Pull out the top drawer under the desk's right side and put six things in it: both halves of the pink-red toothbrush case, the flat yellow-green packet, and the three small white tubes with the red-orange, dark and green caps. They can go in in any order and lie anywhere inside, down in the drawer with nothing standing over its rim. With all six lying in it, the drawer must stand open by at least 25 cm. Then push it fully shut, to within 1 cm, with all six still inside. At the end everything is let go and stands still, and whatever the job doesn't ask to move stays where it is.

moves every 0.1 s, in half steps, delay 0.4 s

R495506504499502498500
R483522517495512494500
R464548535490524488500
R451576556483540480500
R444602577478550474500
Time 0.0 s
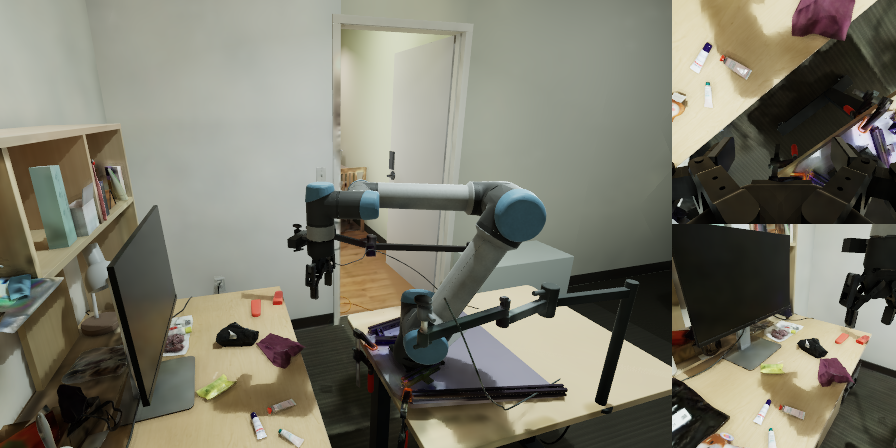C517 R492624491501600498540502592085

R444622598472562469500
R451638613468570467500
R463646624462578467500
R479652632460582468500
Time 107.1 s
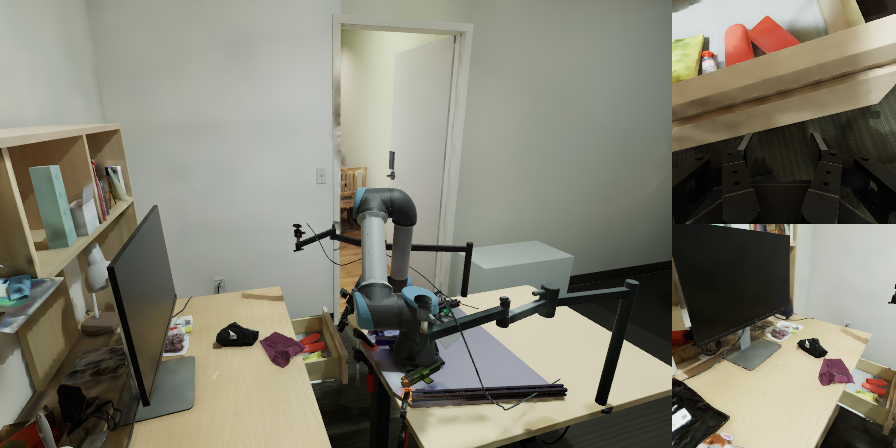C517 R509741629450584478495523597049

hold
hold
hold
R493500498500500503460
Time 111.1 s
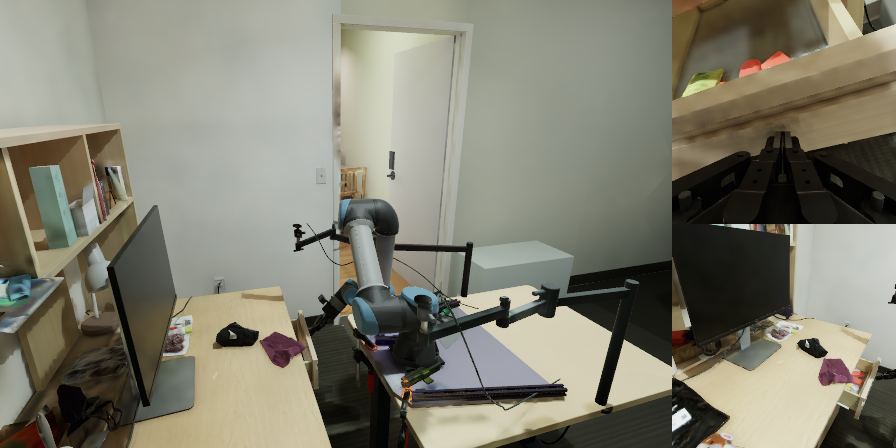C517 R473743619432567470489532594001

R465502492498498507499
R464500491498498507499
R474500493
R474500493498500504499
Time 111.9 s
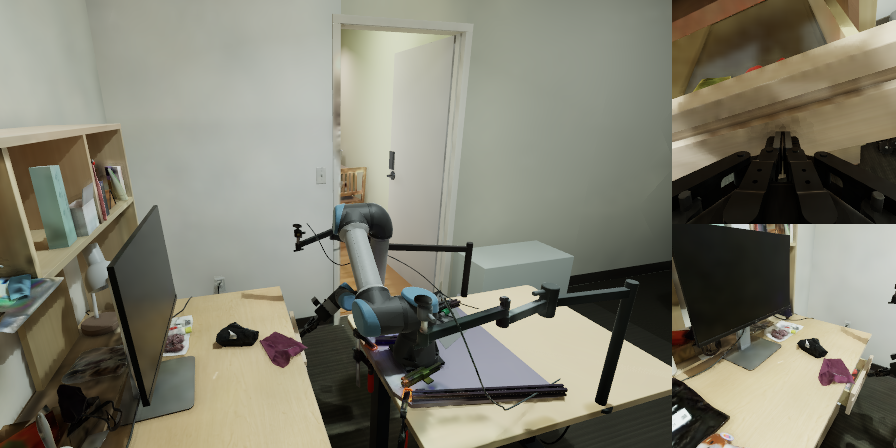C517 R463744617428561467486534593001

R464500491498500507499
R474500493
R474500493498500504499
R474500493497500505499
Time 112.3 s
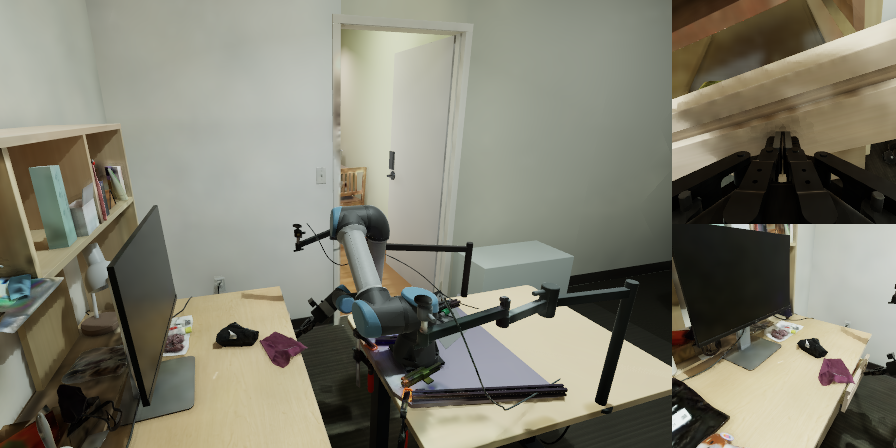C517 R457744616425557467485535593001

R464502491496500508499
R465502492498500507499
R467500491498498507499
R471500493
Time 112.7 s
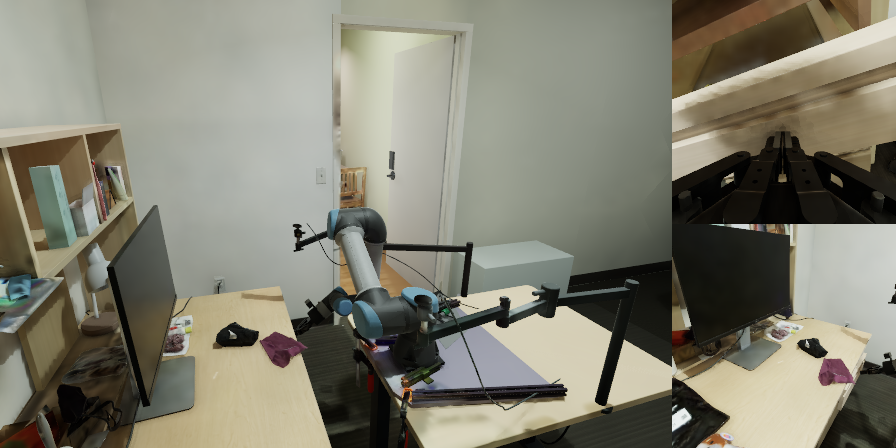C517 R453744615424555466485536592001

R472500492498498504499
R474500493
R476500493500500503499
R479500494
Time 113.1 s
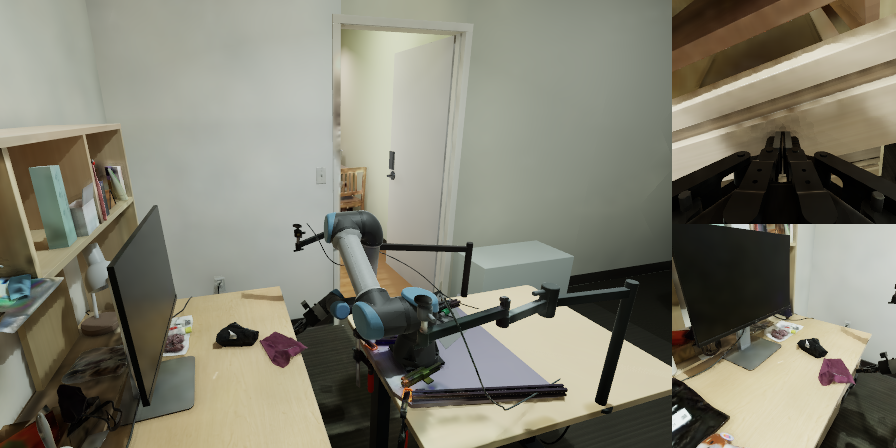C517 R447744613421551465483537591001

R482500494
R483500496
R483500496
R485500494
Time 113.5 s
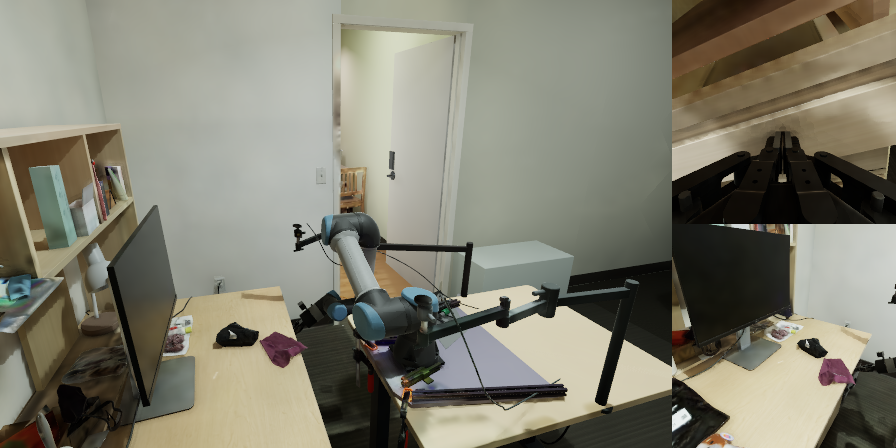C517 R443744612421550465482537591001

R486500496
R489500496
R489500496
R489498496
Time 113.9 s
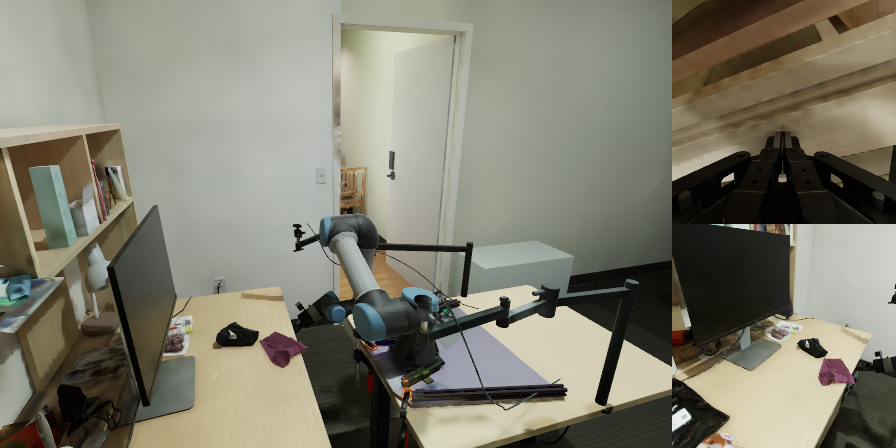C517 R441744612421550465482537591001

R489500496
R490500498
R492500496498500501499
R492498496
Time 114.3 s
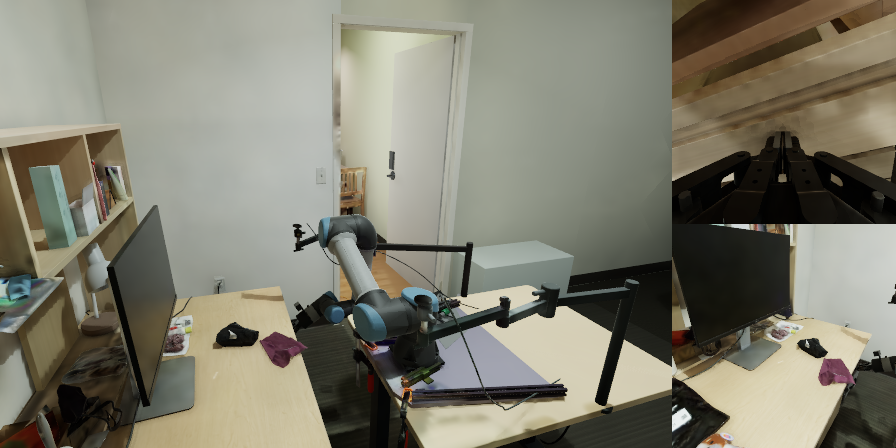C517 R439744611421550465482537591001

R492498496
R490500498
R490500498
R490500498
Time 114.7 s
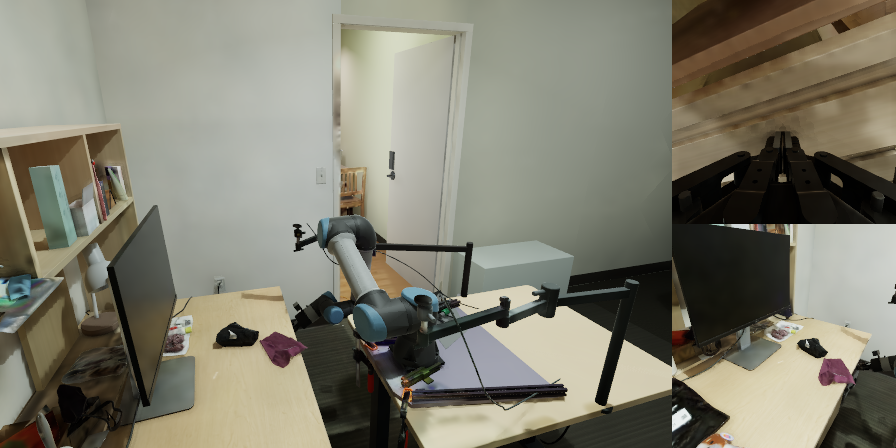C517 R438744611420549464482538591001

R493500498
R493500498
R493500498
R493498498
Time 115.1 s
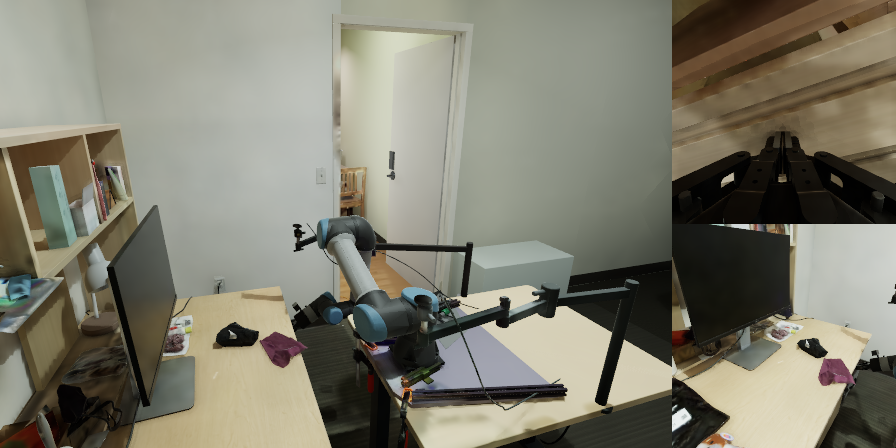C517 R437744611420549464482538591001

R495498497
R496498498
R496500498
hold
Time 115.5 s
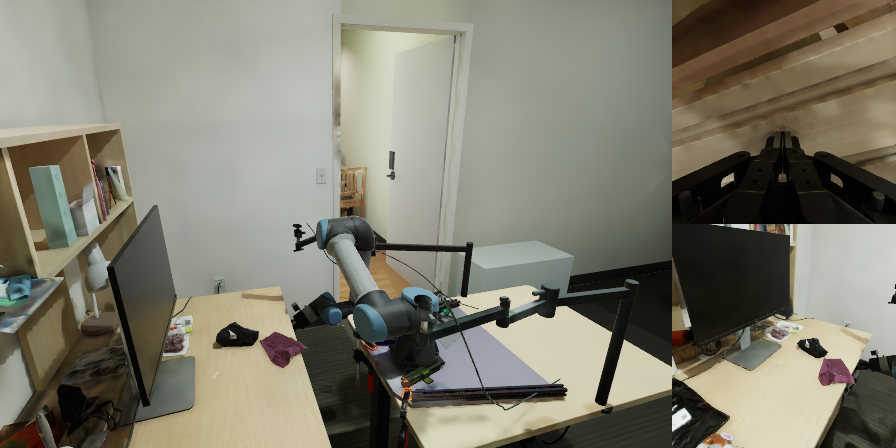C517 R436744611420549464482538591001

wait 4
R518500506
R559500518
R597500526
R593496524
R551496512
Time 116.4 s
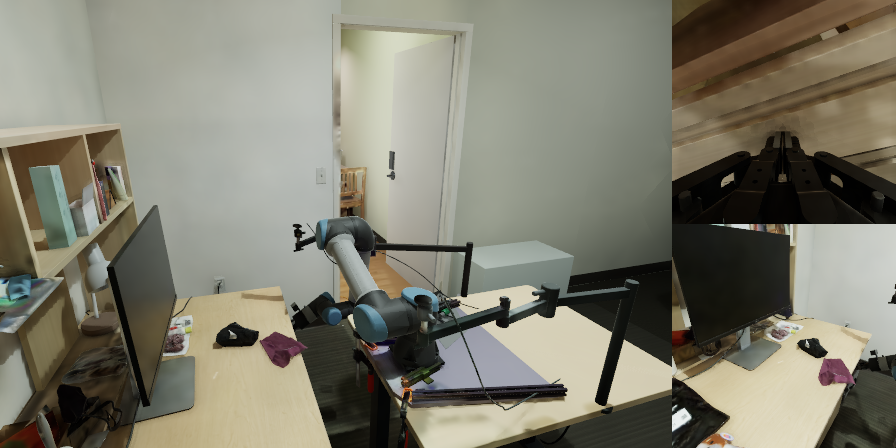C517 R436744610420549464482538591001

R515496506
R503498503
R503498503
R503498503
